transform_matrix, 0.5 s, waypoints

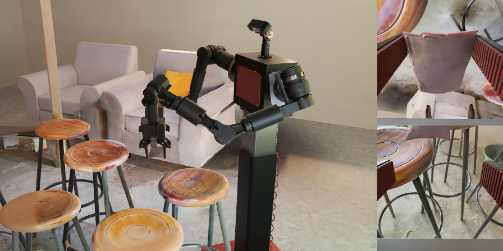R 497 -23 889, 26 87 -42, 96 -28 0, 85. L 535 145 887, -15 -40 -91, 94 -35 0, 67. Camera 944 1676 1605, -32 -88 -34, -94 34 0
right matrix: 0.119 0.959 0.256 0.497 0.407 -0.282 0.869 -0.023 0.905 0.001 -0.424 0.889; gripper: 0.085
left matrix: 0.313 0.938 -0.147 0.535 0.851 -0.346 -0.396 0.145 -0.422 -0.001 -0.906 0.887; gripper: 0.067

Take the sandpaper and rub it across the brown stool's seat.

right matrix: 0.122 0.957 0.264 0.531 0.411 -0.291 0.864 -0.082 0.903 0.003 -0.429 0.895
left matrix: 0.712 0.632 -0.307 0.461 0.583 -0.775 -0.243 0.204 -0.392 -0.006 -0.920 0.887; gripper: 0.026
